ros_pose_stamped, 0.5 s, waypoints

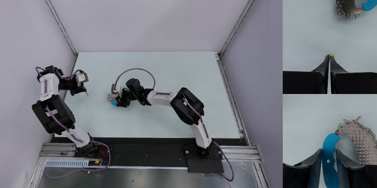R 278 183 75, 4 88 -48, 100 -5 -1, 27. L 324 372 157, 38 -62 -69, -91 -38 -16, 2. Camera -171 14 939, 51 2 -86, 2 -100 -2
right_pose: {position: {x: 0.2780, y: 0.1834, z: 0.0751}, orientation: {x: -0.623, y: -0.591, z: -0.369, w: 0.355}}
right_gripper: {position: 0.0266}
left_pose: {position: {x: 0.3240, y: 0.3722, z: 0.1568}, orientation: {x: 0.746, y: -0.535, z: 0.366, w: 0.153}}
left_gripper: {position: 0.0016}

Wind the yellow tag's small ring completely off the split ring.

right_pose: {position: {x: 0.2708, y: 0.2425, z: 0.0559}, orientation: {x: -0.606, y: -0.578, z: -0.406, w: 0.366}}
right_gripper: {position: 0.0000}
left_pose: {position: {x: 0.2871, y: 0.4221, z: 0.1620}, orientation: {x: 0.820, y: -0.454, z: 0.311, w: 0.158}}
left_gripper: {position: 0.0000}
